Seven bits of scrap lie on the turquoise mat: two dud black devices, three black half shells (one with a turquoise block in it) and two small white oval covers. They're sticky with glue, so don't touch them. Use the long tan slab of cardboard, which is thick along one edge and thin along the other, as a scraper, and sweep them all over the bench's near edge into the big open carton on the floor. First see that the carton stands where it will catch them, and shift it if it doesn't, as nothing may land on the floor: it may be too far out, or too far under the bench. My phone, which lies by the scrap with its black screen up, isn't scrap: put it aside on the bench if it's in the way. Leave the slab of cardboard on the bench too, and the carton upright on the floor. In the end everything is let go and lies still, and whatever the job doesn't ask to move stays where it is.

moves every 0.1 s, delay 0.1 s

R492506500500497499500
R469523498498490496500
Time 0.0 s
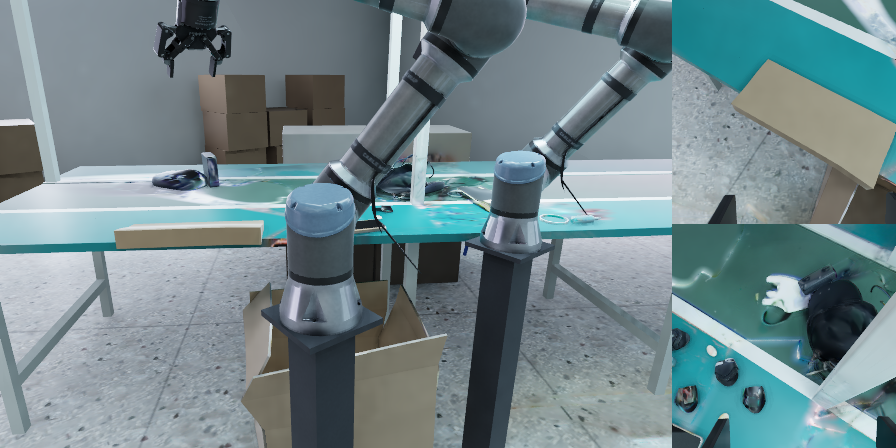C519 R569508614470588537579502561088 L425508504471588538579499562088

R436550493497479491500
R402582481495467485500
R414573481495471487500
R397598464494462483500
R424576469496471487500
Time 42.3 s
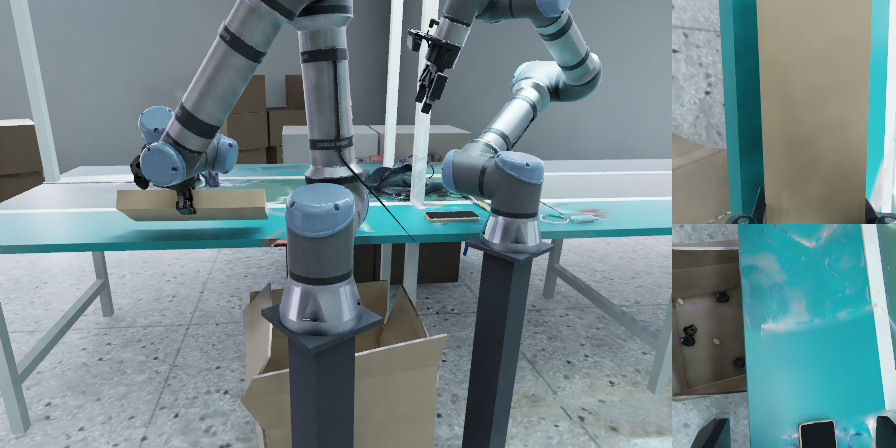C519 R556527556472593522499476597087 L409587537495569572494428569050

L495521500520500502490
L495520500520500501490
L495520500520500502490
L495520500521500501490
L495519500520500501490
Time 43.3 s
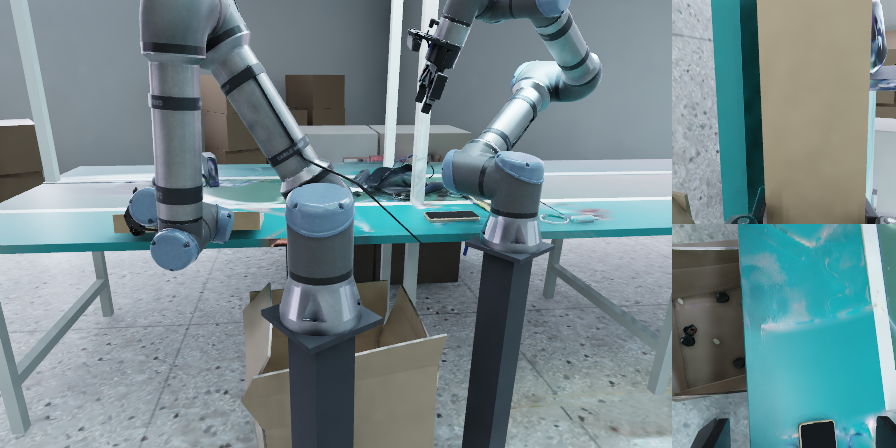C519 R556527556472593522499476597087 L406599537493538592496408538050

L499522500509500501490
L500519500506500500490
L500515500504500500490
L500511500
L500508500
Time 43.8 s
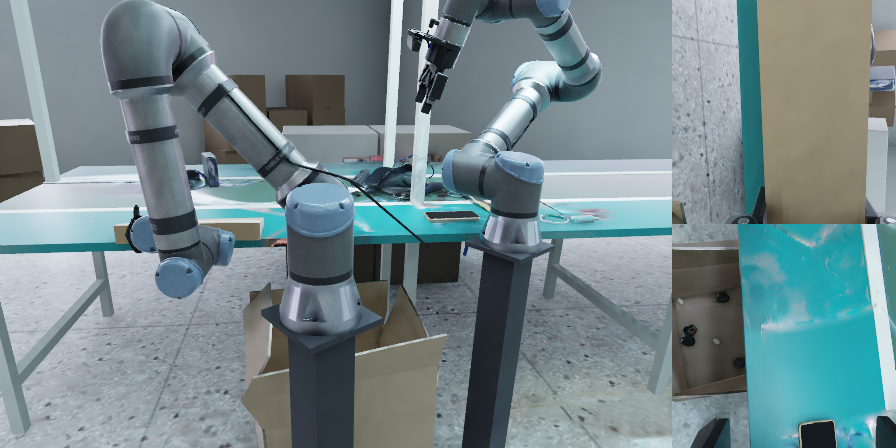C519 R556527556472593522499476597087 L405605537493532595497405532050

L500505499501500500534
L500503499500500500534
L501501499500500500534
L501500499500500500534
L501498494500500500528
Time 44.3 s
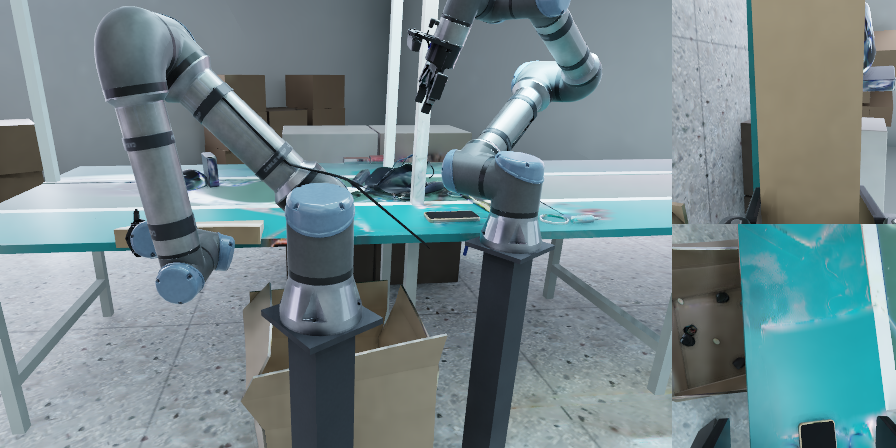C519 R556527556472593522499476597087 L405606537493531595497405531071

L502496489500500500513
L501496489
L501493486
L501491484
L502488482
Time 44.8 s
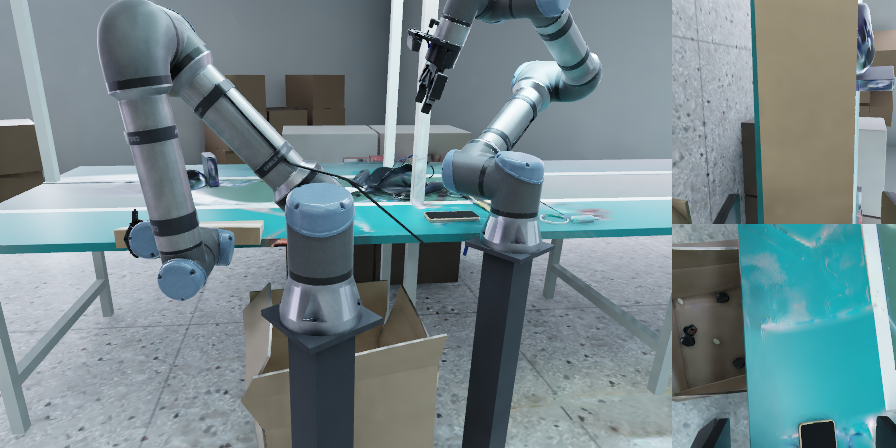C519 R556527556472593522499476597087 L405605534493531595497405531084

L502487481
L502486480
L502486480
L502485480
L503485480
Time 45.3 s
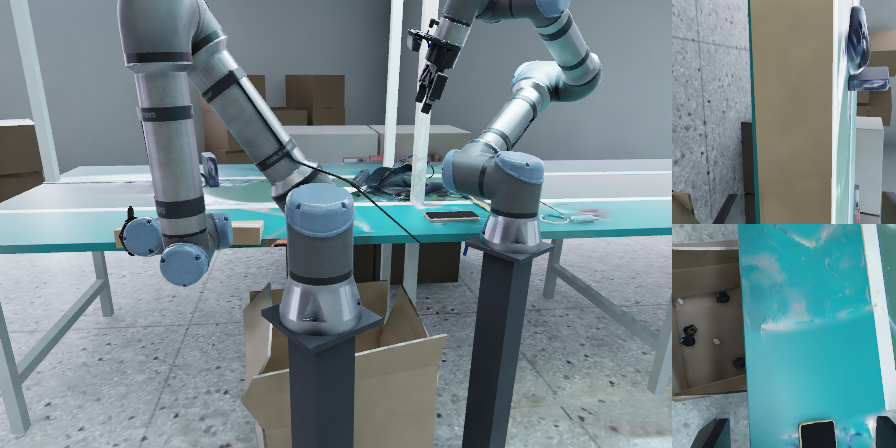C519 R556527556472593522499476597087 L406601528493531595497405531084

L502489485
L502492490
L502496494
L501498497
L501499498
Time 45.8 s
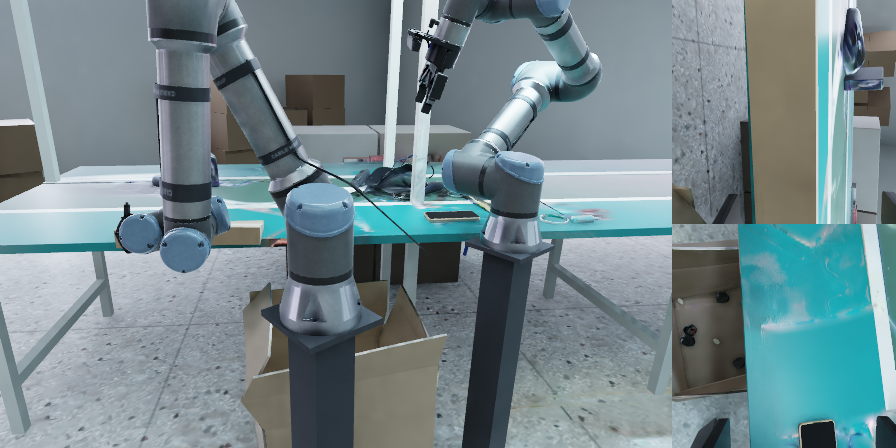C519 R556527556472593522499476597087 L406599525493531595497405531084

hold
hold
hold
hold
hold
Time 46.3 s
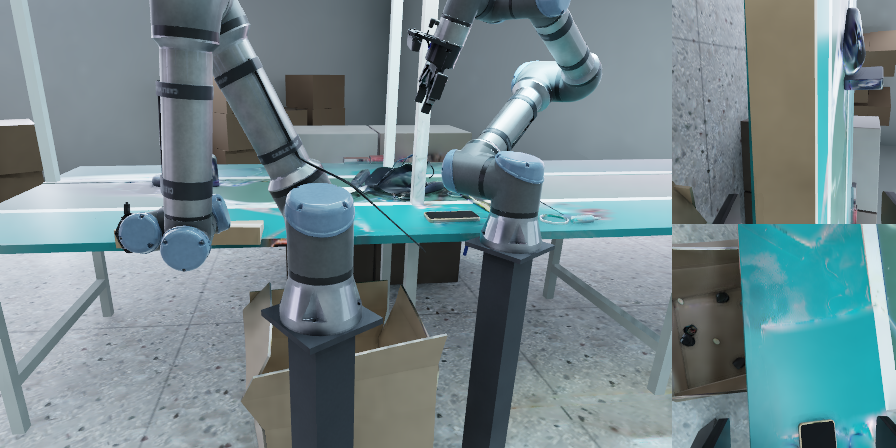C519 R556527556472593522499476597087 L407599524493531595497405531084

hold
hold
hold
hold
hold
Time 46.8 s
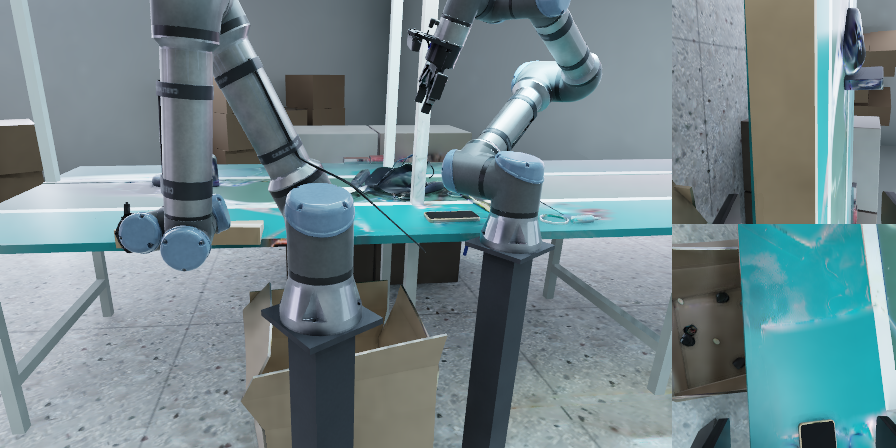C519 R556527556472593522499476597087 L406599524493531595497405531084

hold
hold
hold
hold
hold
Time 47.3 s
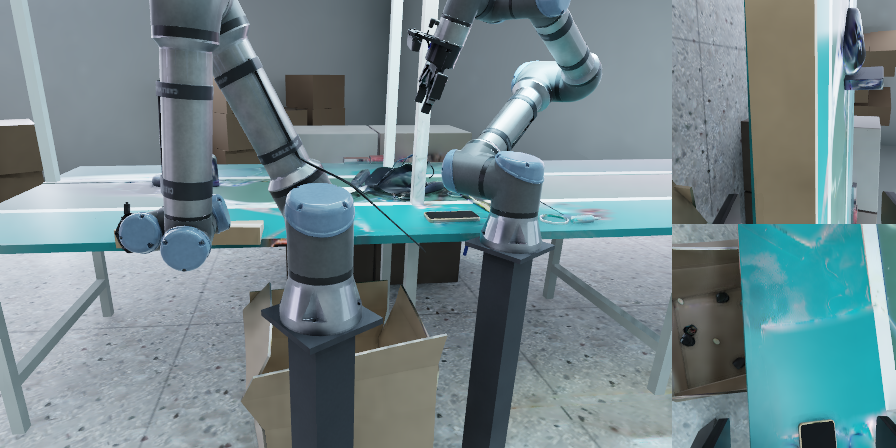C519 R556527556472593522499476597087 L407599524493531595497405531084

hold
hold
hold
hold
hold
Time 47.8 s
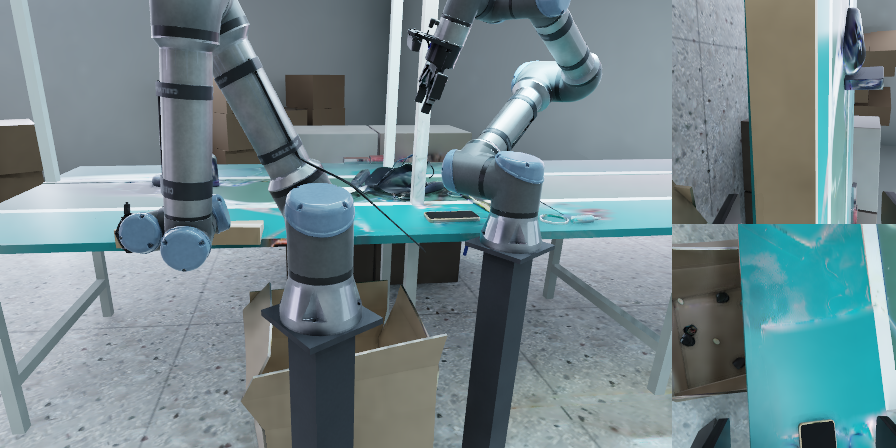C519 R556527556472593522499476597087 L407599524493531595497405531084

done
